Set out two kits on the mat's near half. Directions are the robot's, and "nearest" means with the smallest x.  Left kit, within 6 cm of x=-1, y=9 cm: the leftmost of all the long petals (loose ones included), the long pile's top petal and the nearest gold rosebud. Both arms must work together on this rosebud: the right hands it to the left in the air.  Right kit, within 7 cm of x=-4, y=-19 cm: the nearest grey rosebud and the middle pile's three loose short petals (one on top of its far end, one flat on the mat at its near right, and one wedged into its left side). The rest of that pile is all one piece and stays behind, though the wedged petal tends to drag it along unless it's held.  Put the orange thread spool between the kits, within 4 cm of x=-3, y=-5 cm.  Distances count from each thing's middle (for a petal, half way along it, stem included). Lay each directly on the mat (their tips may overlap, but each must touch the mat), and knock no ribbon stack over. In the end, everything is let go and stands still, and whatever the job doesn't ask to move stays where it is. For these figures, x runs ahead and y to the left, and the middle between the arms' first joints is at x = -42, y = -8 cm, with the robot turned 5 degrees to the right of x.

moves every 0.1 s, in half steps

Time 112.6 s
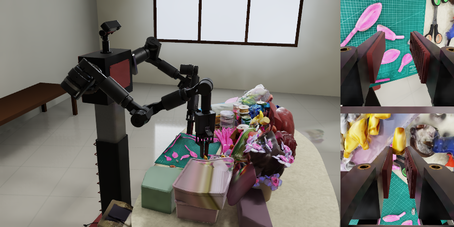C520 R541690615500600500409500459014e470634616 L528687679489588454473453416030e535634795

L541462496490466508500e504504522
L532470499493474505500e502504516
L519482499497484503500e501502508
L506492500498494501500e501500504
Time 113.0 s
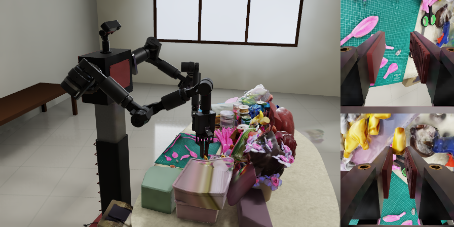C520 R541690615500600500409500459014e470634616 L533682678494586449488449415030e536635798

hold
hold
hold
hold
R500506511504494499500e498504501
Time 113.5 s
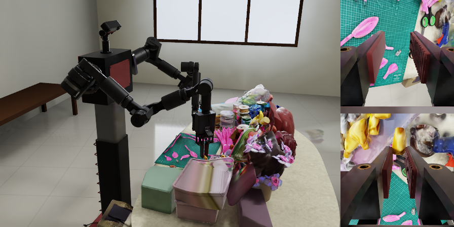C520 R541691615500600500409500458014e469634616 L533681678494586449488449415030e536635798

R497518537512482498500e490518502
R492530571524468496500e482532502
R486536601535456491500e472546504
R477534623541448485500e462556505
